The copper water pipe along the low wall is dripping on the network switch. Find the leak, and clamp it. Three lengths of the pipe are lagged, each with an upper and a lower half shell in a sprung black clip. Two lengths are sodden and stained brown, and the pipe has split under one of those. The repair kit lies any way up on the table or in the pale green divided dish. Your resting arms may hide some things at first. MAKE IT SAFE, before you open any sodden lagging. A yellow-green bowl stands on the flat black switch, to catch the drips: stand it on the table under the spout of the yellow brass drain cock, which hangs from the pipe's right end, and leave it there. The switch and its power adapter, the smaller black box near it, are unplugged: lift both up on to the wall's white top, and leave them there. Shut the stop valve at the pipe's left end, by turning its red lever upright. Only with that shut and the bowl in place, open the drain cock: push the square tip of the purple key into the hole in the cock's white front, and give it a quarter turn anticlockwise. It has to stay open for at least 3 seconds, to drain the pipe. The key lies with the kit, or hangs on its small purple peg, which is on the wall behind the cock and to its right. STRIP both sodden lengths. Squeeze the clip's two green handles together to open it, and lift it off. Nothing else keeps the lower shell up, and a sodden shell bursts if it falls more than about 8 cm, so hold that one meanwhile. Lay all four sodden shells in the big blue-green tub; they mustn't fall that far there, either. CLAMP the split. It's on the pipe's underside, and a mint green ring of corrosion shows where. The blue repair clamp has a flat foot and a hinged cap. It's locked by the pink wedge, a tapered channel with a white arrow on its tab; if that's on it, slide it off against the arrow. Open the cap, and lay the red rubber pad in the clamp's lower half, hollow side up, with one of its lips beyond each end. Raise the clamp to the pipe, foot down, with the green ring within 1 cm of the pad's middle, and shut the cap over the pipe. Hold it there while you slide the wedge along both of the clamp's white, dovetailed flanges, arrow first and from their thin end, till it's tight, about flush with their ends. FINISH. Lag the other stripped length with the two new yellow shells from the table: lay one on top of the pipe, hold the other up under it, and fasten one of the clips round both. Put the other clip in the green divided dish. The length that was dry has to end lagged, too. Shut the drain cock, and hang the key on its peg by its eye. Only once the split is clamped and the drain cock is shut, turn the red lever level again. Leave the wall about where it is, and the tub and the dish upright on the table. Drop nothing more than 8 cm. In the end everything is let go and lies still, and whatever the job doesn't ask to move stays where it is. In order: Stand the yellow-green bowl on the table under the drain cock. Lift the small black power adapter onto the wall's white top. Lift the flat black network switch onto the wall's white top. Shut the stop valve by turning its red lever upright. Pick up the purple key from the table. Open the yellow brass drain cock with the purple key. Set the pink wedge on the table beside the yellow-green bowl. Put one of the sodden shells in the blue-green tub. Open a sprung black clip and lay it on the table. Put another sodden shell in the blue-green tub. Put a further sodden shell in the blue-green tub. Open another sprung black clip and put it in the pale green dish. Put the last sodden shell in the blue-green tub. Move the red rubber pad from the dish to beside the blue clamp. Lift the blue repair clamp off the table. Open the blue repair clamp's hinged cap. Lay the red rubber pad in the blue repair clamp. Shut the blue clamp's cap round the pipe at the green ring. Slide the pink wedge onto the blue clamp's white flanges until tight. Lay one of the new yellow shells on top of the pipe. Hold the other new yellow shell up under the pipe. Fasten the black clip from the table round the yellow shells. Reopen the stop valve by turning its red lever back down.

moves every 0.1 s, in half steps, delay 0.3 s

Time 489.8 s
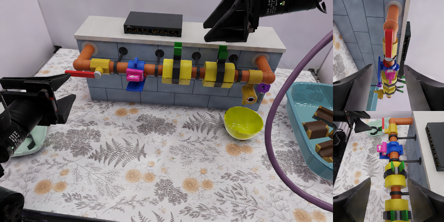C544 R523548366403522507507503600063 L447578353507511599500401511053

hold
hold
hold
hold
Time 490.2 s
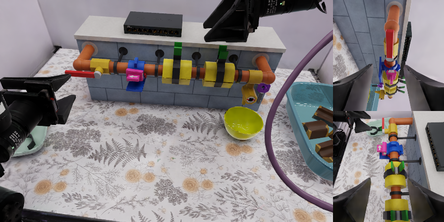C544 R523548366403522507507503600063 L447579353507511599501401511053

hold
hold
hold
hold
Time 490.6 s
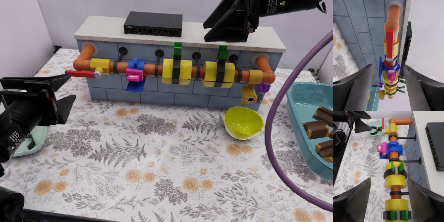C544 R523548366403522507507503600063 L447579353507511599501401511053

hold
hold
hold
hold
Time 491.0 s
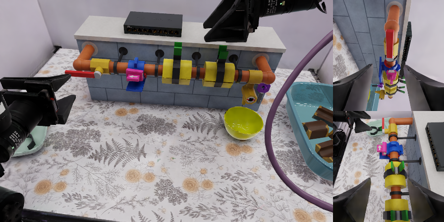C544 R523548366403522507507503600063 L447579353507511599501401511053

done
